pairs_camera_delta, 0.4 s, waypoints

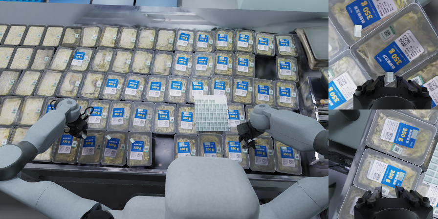R 370 168 1259, 0 47 88, -33 -84 44, 32. L -412 136 1351, -1 46 89, -60 71 -38, 24. Camera 1319, 0 -47 -88

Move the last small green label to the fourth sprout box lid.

R: position x=+0 y=+0 z=+0 rotation rx=+0.0 ry=-0.1 rz=+0.0 grip=+1 | L: position x=-3 y=-9 z=-16 rotation rx=+0.0 ry=+0.0 rz=-0.1 grip=+1
